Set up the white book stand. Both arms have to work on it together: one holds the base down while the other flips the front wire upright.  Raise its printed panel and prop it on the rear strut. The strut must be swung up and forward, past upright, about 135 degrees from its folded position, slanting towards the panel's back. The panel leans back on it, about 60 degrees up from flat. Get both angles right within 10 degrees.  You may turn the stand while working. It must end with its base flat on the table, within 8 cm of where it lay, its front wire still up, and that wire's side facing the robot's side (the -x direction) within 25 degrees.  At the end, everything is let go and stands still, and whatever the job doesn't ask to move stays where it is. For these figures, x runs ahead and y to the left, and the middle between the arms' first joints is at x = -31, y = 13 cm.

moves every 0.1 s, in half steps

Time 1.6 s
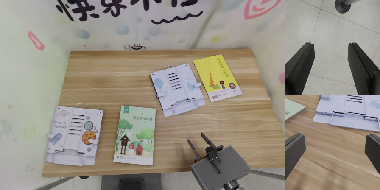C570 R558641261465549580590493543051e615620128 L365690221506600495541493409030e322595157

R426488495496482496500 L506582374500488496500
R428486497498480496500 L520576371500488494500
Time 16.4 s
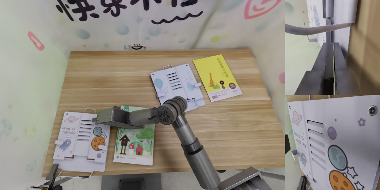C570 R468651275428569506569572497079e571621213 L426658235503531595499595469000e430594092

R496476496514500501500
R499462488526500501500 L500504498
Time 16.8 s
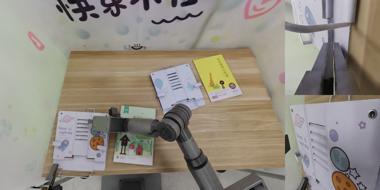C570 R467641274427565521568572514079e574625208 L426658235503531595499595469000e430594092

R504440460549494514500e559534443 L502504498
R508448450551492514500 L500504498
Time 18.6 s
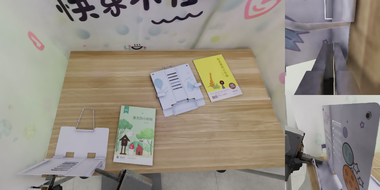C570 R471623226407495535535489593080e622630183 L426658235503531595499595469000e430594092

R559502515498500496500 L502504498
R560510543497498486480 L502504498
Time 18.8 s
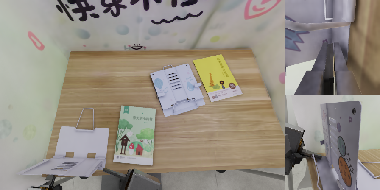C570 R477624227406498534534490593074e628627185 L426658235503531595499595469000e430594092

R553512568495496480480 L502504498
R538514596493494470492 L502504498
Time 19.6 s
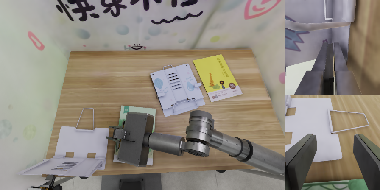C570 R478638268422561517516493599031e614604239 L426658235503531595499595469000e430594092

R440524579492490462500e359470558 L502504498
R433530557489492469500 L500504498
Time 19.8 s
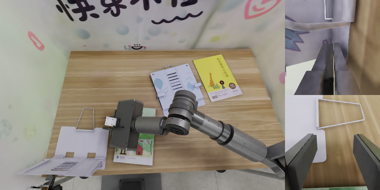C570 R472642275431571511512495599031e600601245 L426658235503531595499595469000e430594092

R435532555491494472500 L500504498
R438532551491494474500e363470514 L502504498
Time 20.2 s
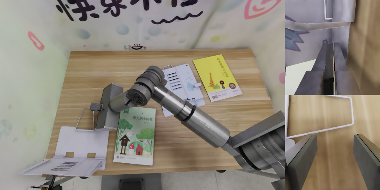C570 R462650286446584504507500600031e574594248 L426658235503531595499595469000e430594092

R463512516497496488500 L500504498
R482504509 L500504498
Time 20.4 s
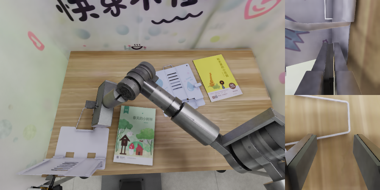C570 R459650288449586503506500600031e568591248 L426658235503531595499595469000e430594092

R492500502e482506489 L502504498
Re492512490 L502504498
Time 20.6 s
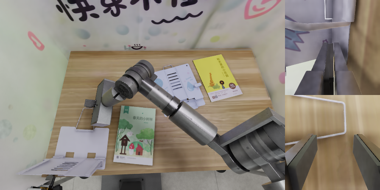C570 R459650289449586503506499600031e566591248 L426658235503531595499595469000e430594092

R496496498 L502504498
L502504498
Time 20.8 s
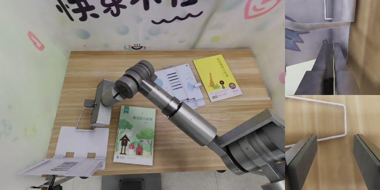C570 R459650289449586503506500600031e566591248 L426658235503531595499595469000e430594092

L500504498
L500504496
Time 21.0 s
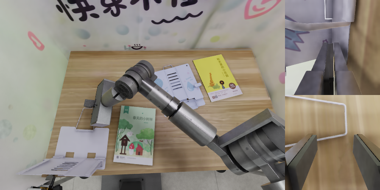C570 R459650288449586503506500600031e566591248 L426658235503531595499595469000e430594092

L502504496
R492506506498500500483 L502504498
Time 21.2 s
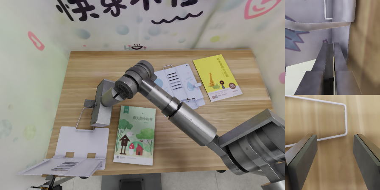C570 R458650289449586503505500600026e565591247 L426658235503531595499595469000e430594092

R486512509498498498483
R475518513500498496494 L500504498
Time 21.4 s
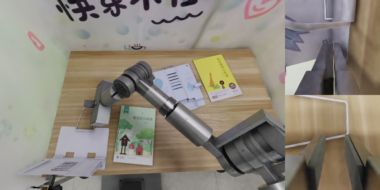C570 R457653289450587502505501600016e562590246 L426658235503531595499595469000e430594092

R465522514500496494500e423486472 L502504498
R467524513498496494500e419486466 L502504498
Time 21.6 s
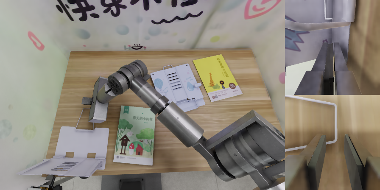C570 R454655292453588502503500600015e555589244 L426658235503531595499595469000e430594092

R464522498 L500504498
R480520499 L502504498
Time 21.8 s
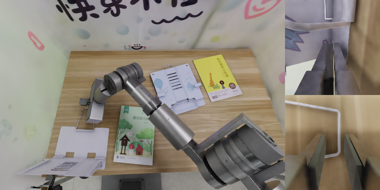C570 R452658292453588500503501600015e549587242 L426658235503531595499595469000e430594092

R490518498 L502504498
R496512498 L500504498
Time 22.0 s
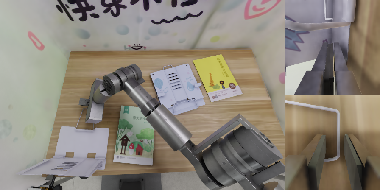C570 R451659292453588500503501600015e548587241 L426658235503531595499595469000e430594092

R500508498 L500504498
R500506500 L502504498
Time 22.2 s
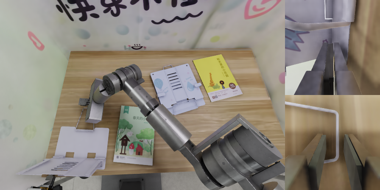C570 R451659293453588501503501600015e547587241 L426658235503531595499595469000e430594092

R500506500e490502490 L502504498
Re490502492 L502504498
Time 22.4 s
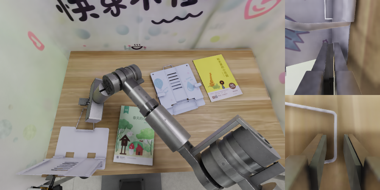C570 R451659293453588501503500600014e547587240 L426658235503531595499595469000e430594092

R498500496 L502504498
L500504498
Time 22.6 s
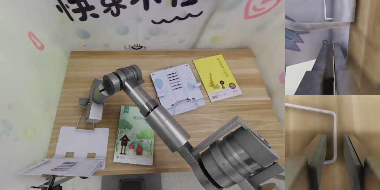C570 R451659293453588501503501600014e546587240 L426658235503531595499595469000e430594092

L500504496
L502504496
L502504498
hold
L500504498
R500500500500500498495
R500500500500500498495 L502504498
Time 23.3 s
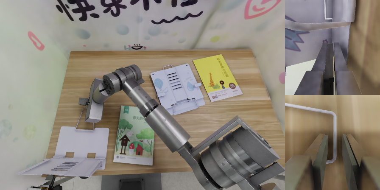C570 R450659293453588501503500600011e546587240 L426658235503531595499595469000e430594092

R498500498500500500495 L502504498
R500500500500500500495 L500504498
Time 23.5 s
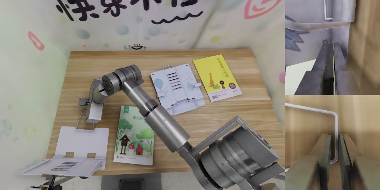C570 R450659293453588501503500600005e546587240 L426658235503531595499595469000e430594092

R502500500500500500495 L502504498
L502504498
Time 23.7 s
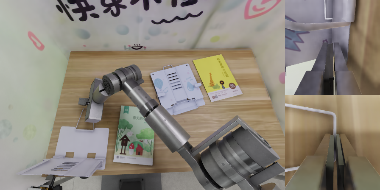C570 R450659293453588501503500600002e546587240 L426658235503531595499595469000e430594092

L500504498
L500504498
L502504498
R500500500500500500505 L502504498
L502504498
L500504498
R500496500 L500504498
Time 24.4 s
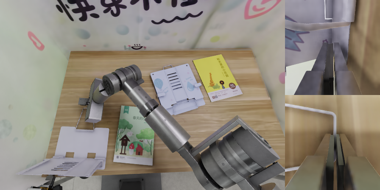C570 R451659293453588501503500600001e546587240 L426658235503531595499595469000e430594092

R500492502 L502504498
R500484500
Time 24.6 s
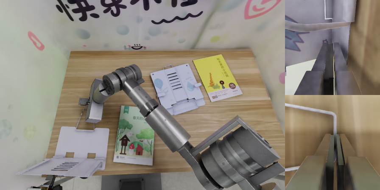C570 R451659293454589501503501600001e547587240 L426658235503531595498595469000e430594092

R500478500 L500504498
R498474498 L500504498
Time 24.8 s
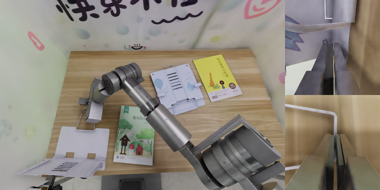C570 R451657292454589501503500600001e547587241 L426658235503531595498595469000e430594092

R498472496 L502504498
R498474496 L502504498
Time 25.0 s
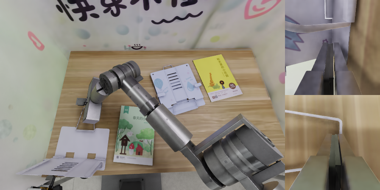C570 R450654291454589500503501600000e548587241 L426658235503531595498595469000e430594092

R500478496e498504494 L500504498
R500490498500500502514e496508490 L502504498
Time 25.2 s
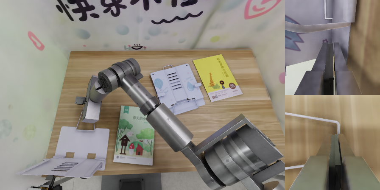C570 R450651291453588501503500600004e548587241 L426658235503531595498595469000e430594092

R494496498500500504509 L502504498
R492510500499500514500 L500504498
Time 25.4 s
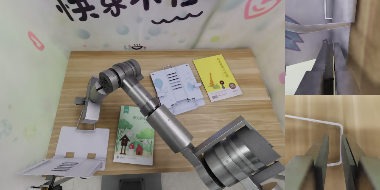C570 R450651291451587501502500600009e549589240 L426658235503531595498595469000e430594092

R488518499501500524500 L502504496
R496518500499500516495 L502504498
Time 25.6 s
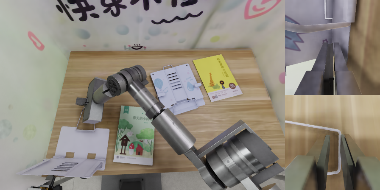C570 R449654291445583501502500600006e551593239 L426658235503531595498595469000e430594092

R502510498500500504495
L500504498
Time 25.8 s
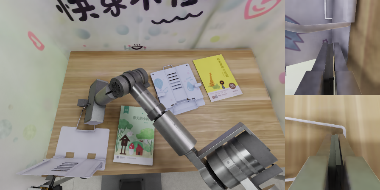C570 R449655290444583500502501600000e552594238 L426658235503531595498595469000e430594092

L502504498
L502504498
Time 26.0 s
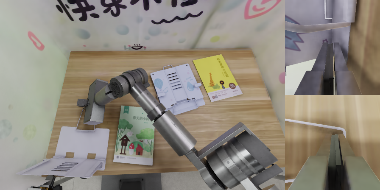C570 R449654290444583500502501600000e552594238 L426658235503531595498595469000e430594092

L500504498
L500504498
L502504498
L502504498
L500504498
L500504498
L502504498
L502504498
L502504498
R502500504498502500518 L502504498
R504498506498502500518 L500504498
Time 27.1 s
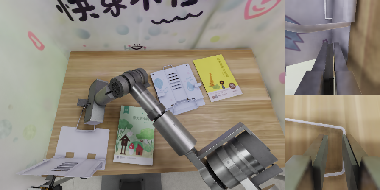C570 R449655290444583500502501600015e552594238 L426658235503531595498595469000e430594092

R506500508500502500506 L500504496
R505502512500504500500 L502504498
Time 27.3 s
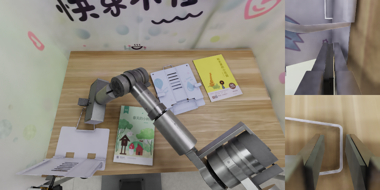C570 R449655291444583501503501600018e552594238 L426658235503531595498595469000e430594092

R504512508 L502504498
R502520502 L500504498
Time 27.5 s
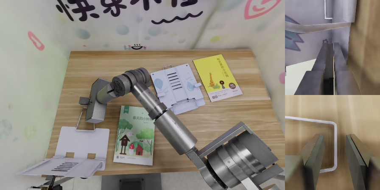C570 R450656293444583502505501600018e552594239 L426658235503531595498595469000e430594092

R500520500 L500504498
R500518498 L502504498
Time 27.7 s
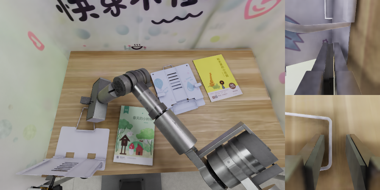C570 R450657294444583502505501600018e552594238 L426658235503531595499595469000e430594092

R500510498 L502504498
L502504498
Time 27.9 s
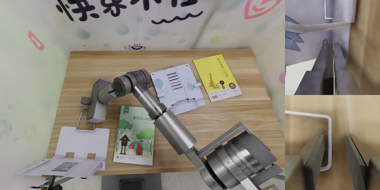C570 R450658294444583502505501600018e552594238 L426658235503531595499595469000e430594092

L500504498
L500504498
L502504498
L502504498
L502504498
L500504498
R498500498500498500495 L500504498
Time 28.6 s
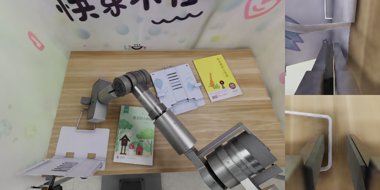C570 R450658293444583502505501600017e552594238 L426658235503531595499595469000e430594092

R496502496502498502495 L502504498
R498502496502498502494 L502504498
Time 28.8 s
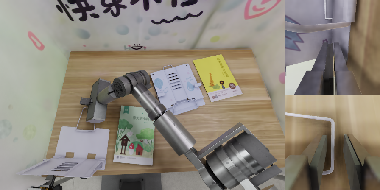C570 R449658293443582502504500600013e552594238 L426658235503531595499595469000e430594092

R500504496500498500495 L502504498
R500496498500500500495 L502504498
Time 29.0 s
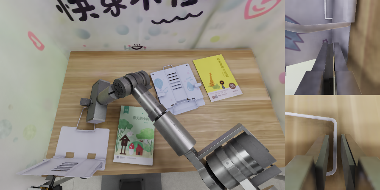C570 R449658292443582502503500600008e552595238 L426658235503531595499595469000e430594092

R498488498500500500495 L500504498
R500478496498500500495 L500504498
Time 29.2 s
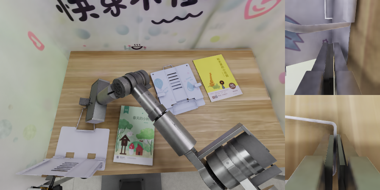C570 R449657292443582502504500600002e552595238 L426658235503531595499595469000e430594092

R500472494 L502504498
R500466490 L502504498
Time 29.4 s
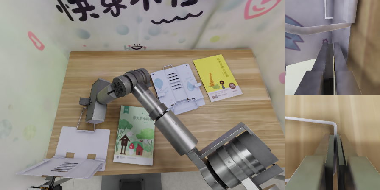C570 R450654292443582501504501600002e553595238 L426658235503531595499595469000e430594092

R499462486 L500504498
R499460480498498500507 L500504498
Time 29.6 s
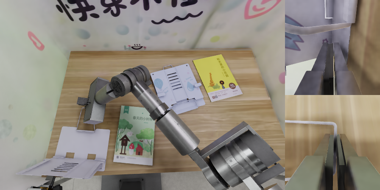C570 R450650290443582501504501600002e554595239 L426658235503531595499595469000e430594092

R499458476 L502504496
R497460472498500500500e498508492 L502504498
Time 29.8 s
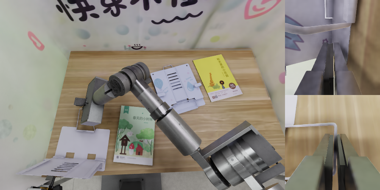C570 R450645288443582500504502600003e554595239 L426658235503531595499595469000e430594092

R497464468496500500500e499512488 L502504498
R496468458490500502500 L502504498
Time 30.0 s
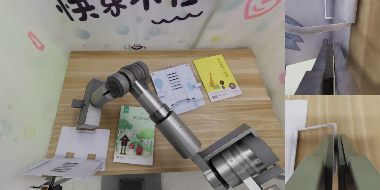C570 R449642284443582499504504600003e554595238 L426658235503531595498595469000e430594092

R498470458490498502500 L500504498
R498478456486498501500 L500504498
